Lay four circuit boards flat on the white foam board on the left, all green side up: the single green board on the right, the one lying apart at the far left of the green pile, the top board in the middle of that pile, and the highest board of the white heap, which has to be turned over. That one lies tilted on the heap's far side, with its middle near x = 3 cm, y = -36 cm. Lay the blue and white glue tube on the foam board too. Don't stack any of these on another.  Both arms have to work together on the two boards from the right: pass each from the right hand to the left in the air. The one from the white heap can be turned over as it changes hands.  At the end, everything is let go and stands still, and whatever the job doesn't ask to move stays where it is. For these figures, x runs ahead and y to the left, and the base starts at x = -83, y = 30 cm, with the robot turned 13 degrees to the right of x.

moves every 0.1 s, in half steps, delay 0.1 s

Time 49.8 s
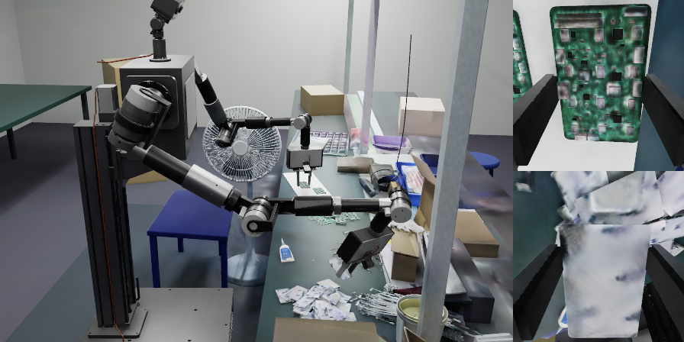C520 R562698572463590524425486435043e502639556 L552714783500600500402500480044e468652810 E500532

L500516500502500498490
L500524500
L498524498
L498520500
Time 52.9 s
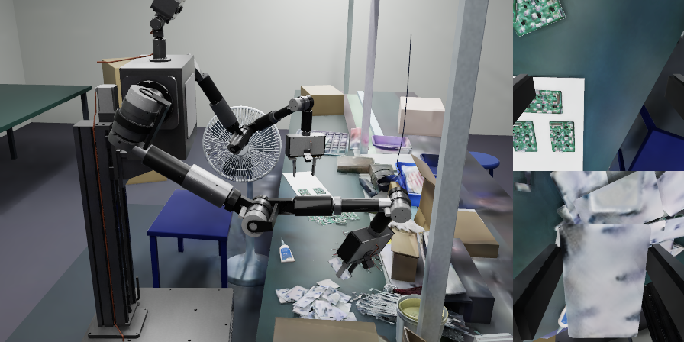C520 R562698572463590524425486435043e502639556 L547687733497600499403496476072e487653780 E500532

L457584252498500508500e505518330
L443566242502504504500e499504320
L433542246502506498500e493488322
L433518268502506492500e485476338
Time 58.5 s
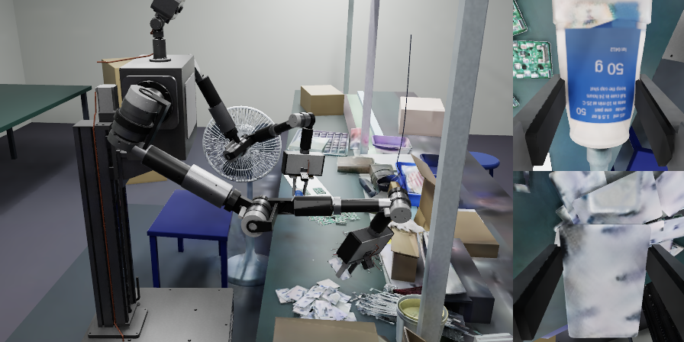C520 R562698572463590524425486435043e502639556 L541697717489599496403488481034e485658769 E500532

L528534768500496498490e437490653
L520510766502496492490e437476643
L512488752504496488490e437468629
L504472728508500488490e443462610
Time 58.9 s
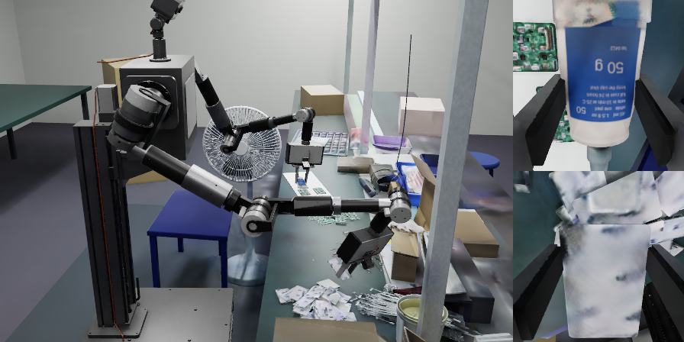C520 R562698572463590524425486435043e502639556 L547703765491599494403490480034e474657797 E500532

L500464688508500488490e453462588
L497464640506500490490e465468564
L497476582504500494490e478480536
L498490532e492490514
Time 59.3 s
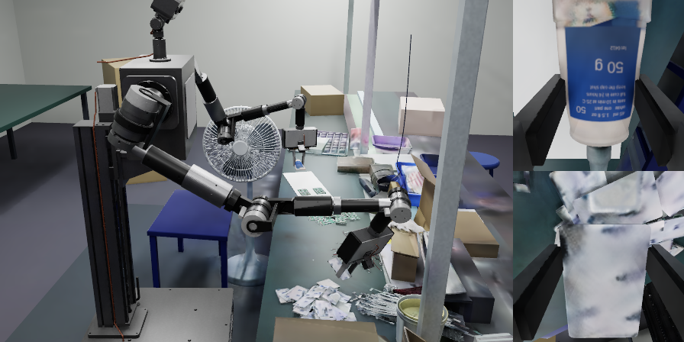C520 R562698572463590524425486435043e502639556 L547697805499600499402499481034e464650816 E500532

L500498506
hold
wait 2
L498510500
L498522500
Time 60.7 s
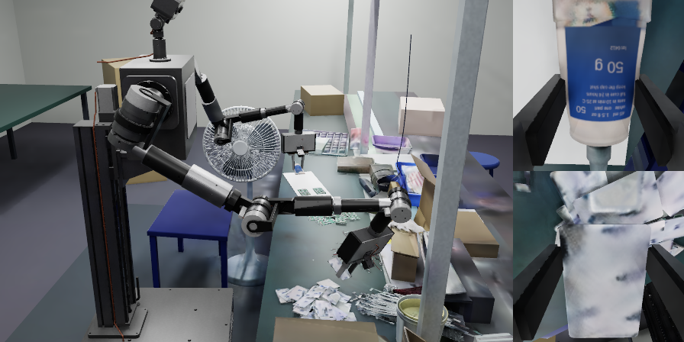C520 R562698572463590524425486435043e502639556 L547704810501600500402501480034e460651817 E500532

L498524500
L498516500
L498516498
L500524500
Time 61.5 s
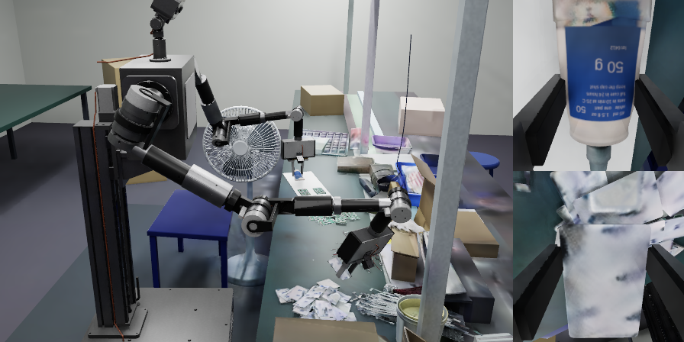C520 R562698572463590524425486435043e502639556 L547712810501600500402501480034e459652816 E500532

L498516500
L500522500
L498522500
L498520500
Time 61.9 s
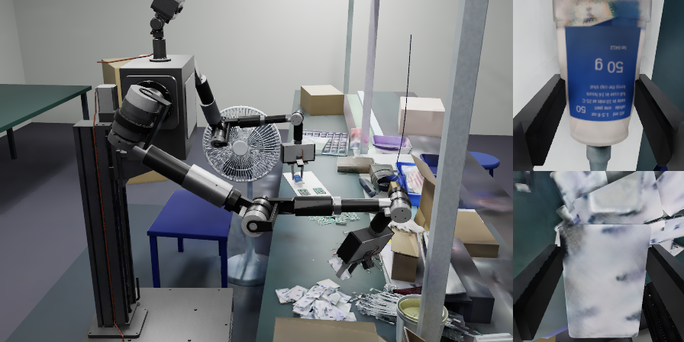C520 R562698572463590524425486435043e502639556 L547716810501600500402501480034e458653815 E500532

L500512500502500502529
L500502500502500502529
L500498498500500500510
hold
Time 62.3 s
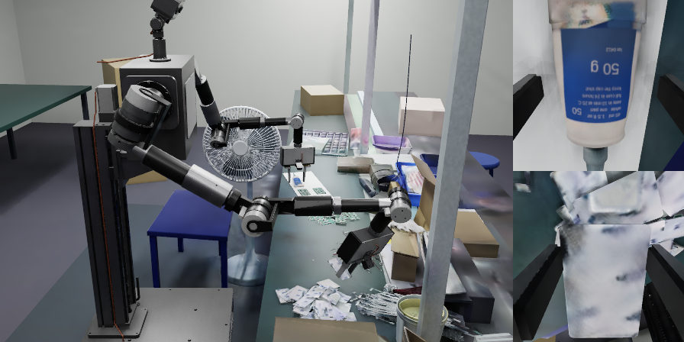C520 R562698572463590524425486435043e502639556 L546719810499600501402500480062e458654815 E500532

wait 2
L500474500
L500448498
L508434478490502498500
L512430460482504496500
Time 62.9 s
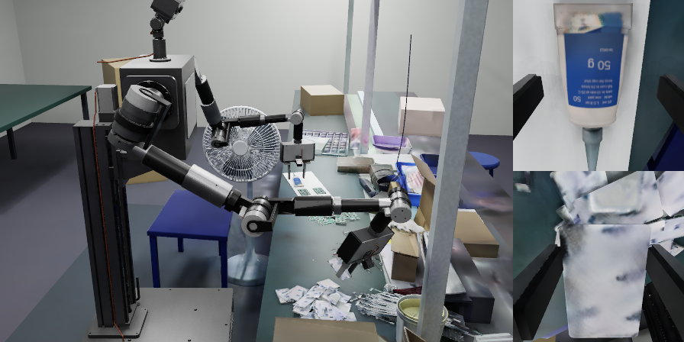C520 R562698572463590524425486435043e502639556 L546713807499600499402499481062e459653815 E500532

L512444464486502496496
L508462472488500498500
L504482486494500500500
L502494498
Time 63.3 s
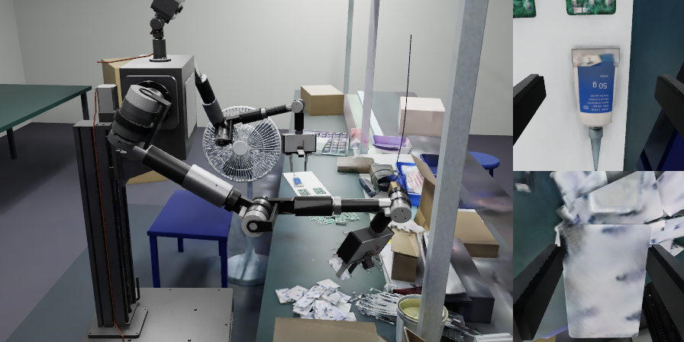C520 R562698572463590524425486435043e502639556 L547703802500599489402498482060e461652815 E500532

hold
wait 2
R502504510504502500490e500498502
R504512538516504500490e500500508
R507520578530510502490e498500518
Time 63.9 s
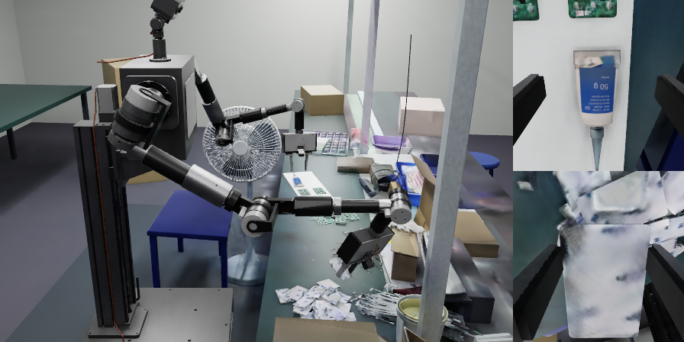C520 R562698573463589525425487436043e502639556 L547702801500599489402498482060e462652815 E500532

R507524618544514504490e498502526
R507518650556520504490e496504532
R507504676564526508490e492506536
R507488694570528514490e494502538
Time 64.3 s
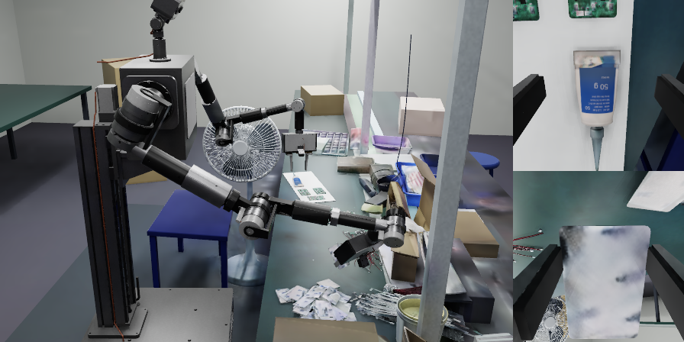C520 R565702601468573561416508446043e501640562 L547702801500599489402498482060e462652815 E500532

R509464700570530518490e494500538
R511440694570534522490e490506538
R511426678568534526490e488508536
R513416656562530528490e490504530
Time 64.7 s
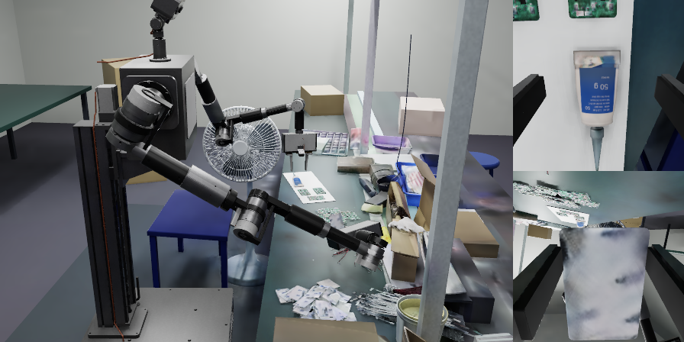C520 R568696637479535591406518471043e500640569 L547702801500599489402498482060e462652815 E500532

R515412630554526528490e494502522
R515418600546520526490e494502518
R514432570538516522490e498500508
R508458538522508512490e504494506
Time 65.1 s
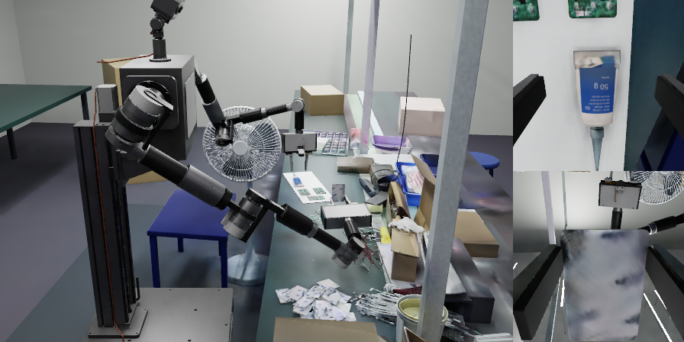C520 R572676668497489599400503498043e497642576 L547702801500599489402498482060e462652815 E500532

R496500514e504494502
R500500502
hold
hold
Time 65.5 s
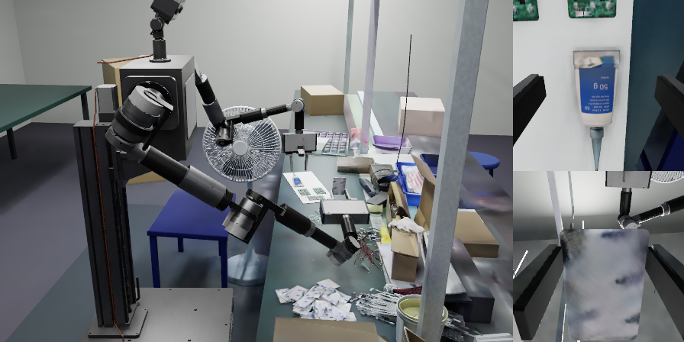C520 R572674671500484599400499499043e497642576 L547702801500599489402498482060e462652815 E500532

hold
L506504478494502498500e502506494
L521514422476506496500e514516474
L541520348456510496500e530526446
L557510282440514494500e543532420
L564482232426516490500e551532400
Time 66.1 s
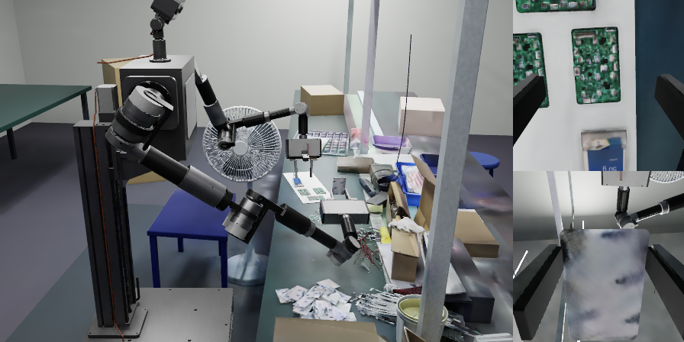C520 R572674671500484599400499499043e497642576 L553704778502594466401497488060e466655807 E500532

L566446204418514488500e555528386
L560408198416512491500e557520378
L550378214418510492500e555508376
L538362250424508496500e549500384
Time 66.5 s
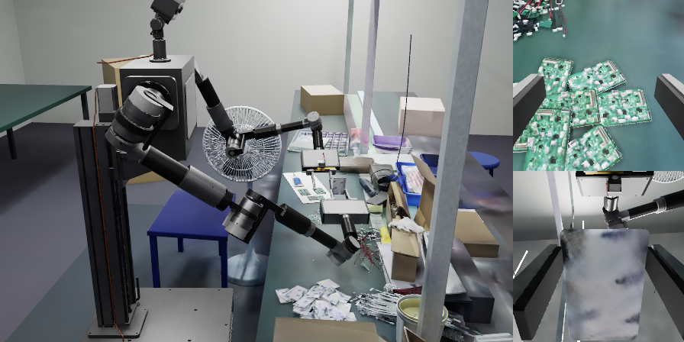C520 R572674671500484599400499499043e497642576 L567690717502557418400501498060e477660784 E500532

L527364298436506498500e539494398
L519388354452504500500e528492422
L509432416472502500500e516494454
L504476468490500500500e506498482
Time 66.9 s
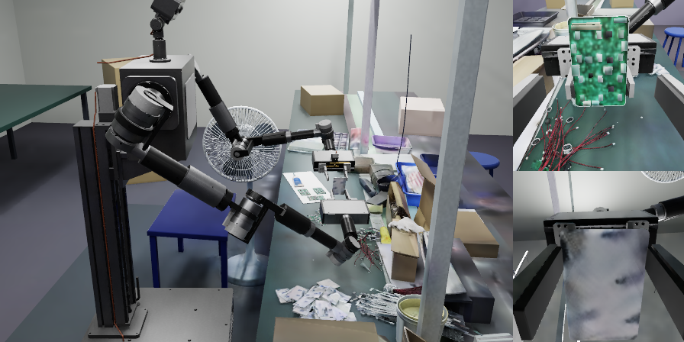C520 R572674671500484599400499500043e497642576 L572664678499518402400502502060e485659764 E500532

L500498494
hold
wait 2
L500502490500500502500
L500504478500500504500
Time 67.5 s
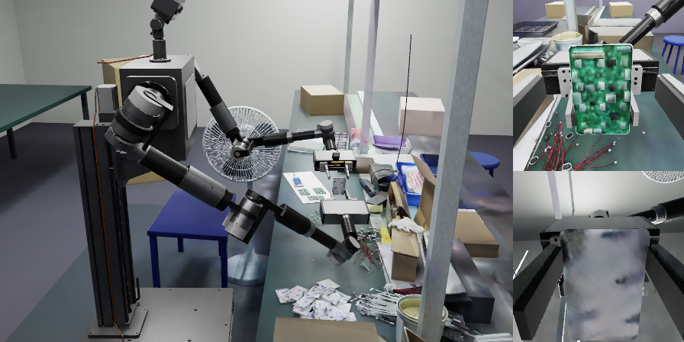C520 R572674671500484599400499500043e497642576 L572663675499515401400502502060e485659762 E500532

Re506498482 L498506474500500504500
Re506498480 L498506472500500504500
L500506474
L500504474
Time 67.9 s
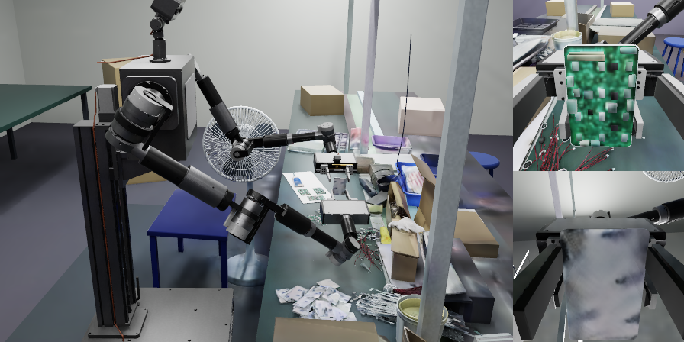C520 R572674670500484599400499500043e498642574 L572664670499516401400499501060e486659760 E500532

L498502486500500500473
L498502496500500500473
L500502500500500500489
L500500500500500500490
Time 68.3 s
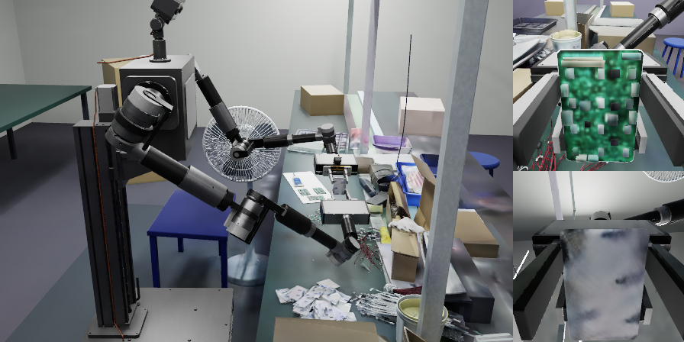C520 R572674670500483599400499500043e498642574 L572664668499516401400499501043e486659758 E500532

L500500500500500500490
hold
hold
R500502500500500500514
R500502500500500500513
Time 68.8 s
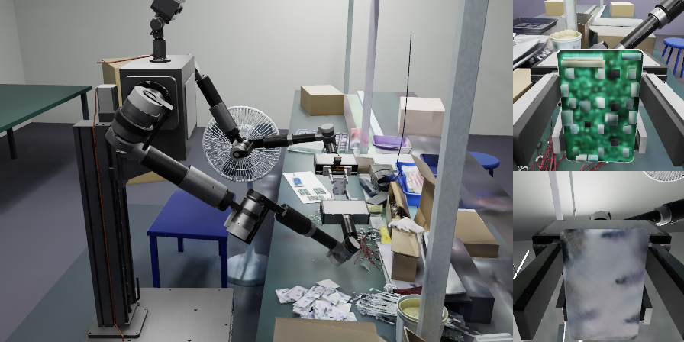C520 R572674670500483599400499500047e498642574 L572664668499516401400499501043e486659758 E500532

hold
hold
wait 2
R500480482 L500476518504500500490
R500460464 L500448538506498500490
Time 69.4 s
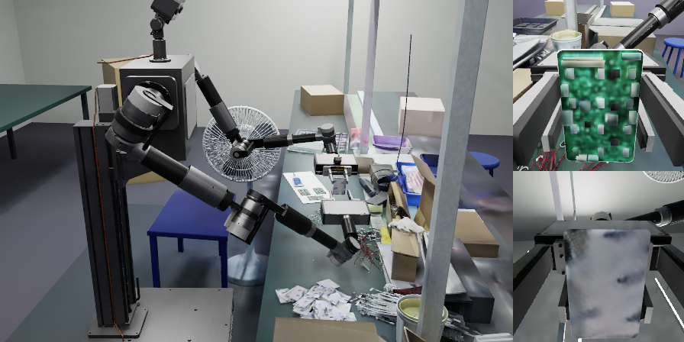C520 R573674670500484599400499500056e498642574 L572664668499516401400499501043e486659758 E500532

R508430446e517470370 L500426550520498500490
R504426456e505474392 L498414554532496502490
R504436468 L500426542526498500490
R504456476 L500448530520498500490
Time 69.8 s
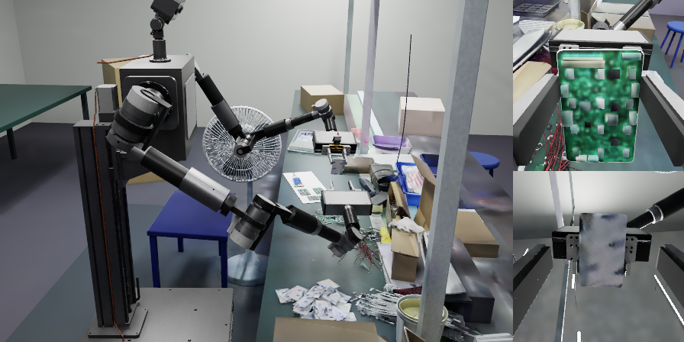C520 R572661663500483599400499500056e502635548 L572647678500531405400497499043e489655767 E500532

R502478488 L502474516510498500490
R500496496 L500492504
hold
hold
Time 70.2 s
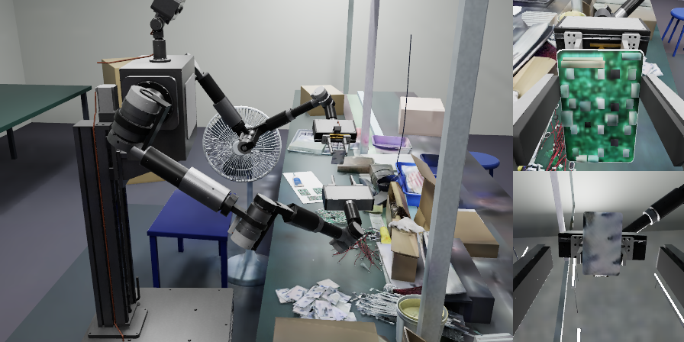C520 R572657661500483599400499500056e503632543 L572642680501537407400497498043e493651771 E500532

hold
L508532522510498500490e500498514
L523608588534494500490e492496552
L533690684564488499490e481490598
L526738782586484503490e469482632
L510642686554490503490e477486584
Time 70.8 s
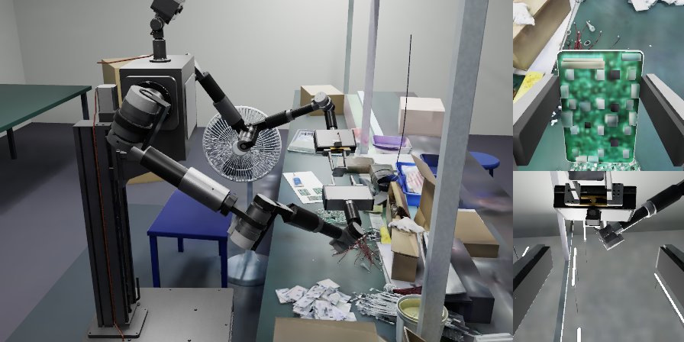C520 R572657660500483599400499500056e503632543 L576664699506559420400499493043e492650781 E500532

L492626724558492505490e473478588
L470656844588490511490e459460622
L474594742558492510490e471472582
L462554714548496509490e473470568
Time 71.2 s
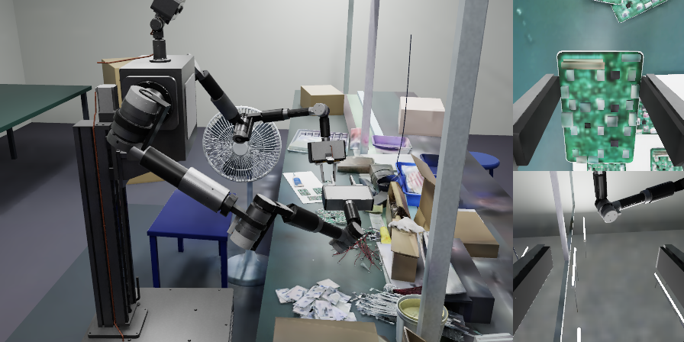C520 R572657661500483599400499500056e503632543 L575701764506594468401501483043e484644805 E500532

L448548760560496512490e466462578
L458522706546494510490e474466560
L481506580518498504490e490486524
L496502514
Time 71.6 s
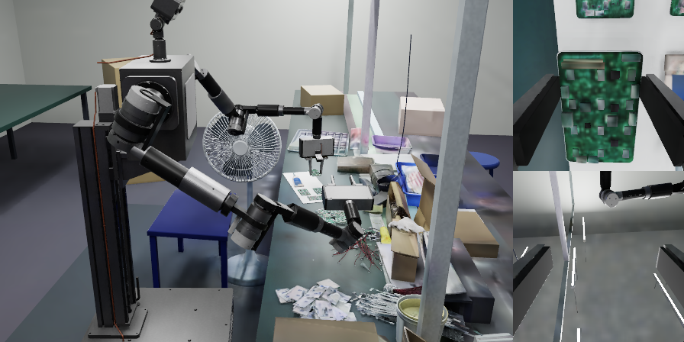C520 R572656661500483599400499500056e503632543 L567707805501600500402501480043e479638817 E500532

hold
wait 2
L500512498
L500522498
L498526498
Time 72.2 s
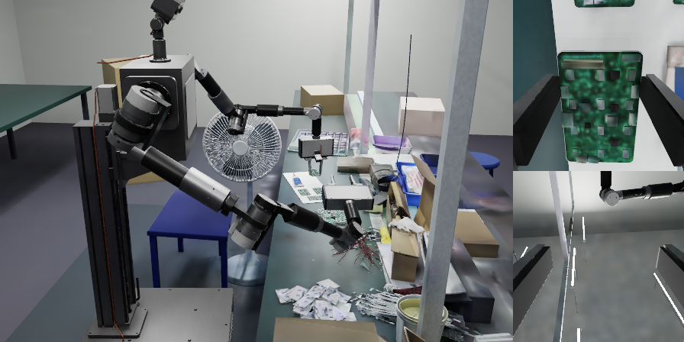C520 R572656661500483599400499500056e503632543 L567708806501600500402501481043e478638818 E500532

L500526498
L500526498
L500526498
L498524500
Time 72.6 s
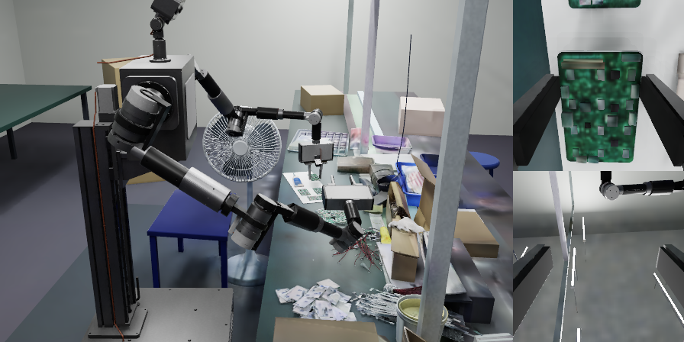C520 R572656661500483599400499500056e503632543 L567713805501600500402501481043e478639817 E500532

L498524498
L500522498
L500518500
L500510500500500502514
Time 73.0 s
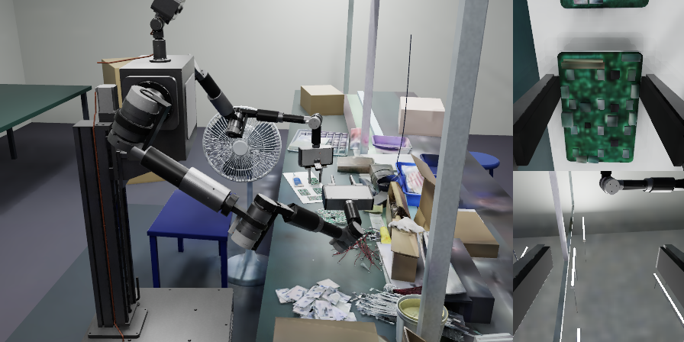C520 R572656661500483599400499500056e503632543 L567719805501600500402501481043e478641815 E500532

L500504500500500502514
L500500498500500500505
L500500500
hold
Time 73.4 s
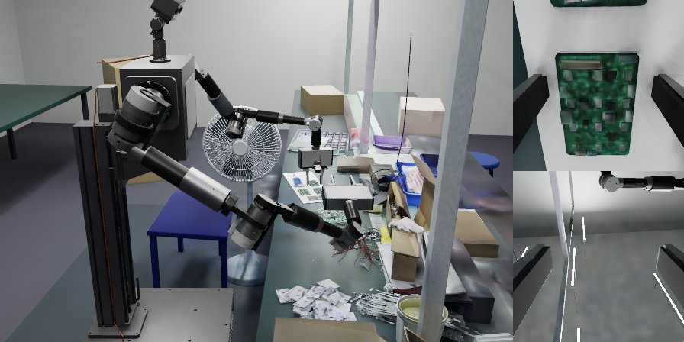C520 R572656661500483599400499500056e503632543 L566720805500600500402500481057e478641815 E500532

hold
L500480500
L500458500
L502440498
L502430502
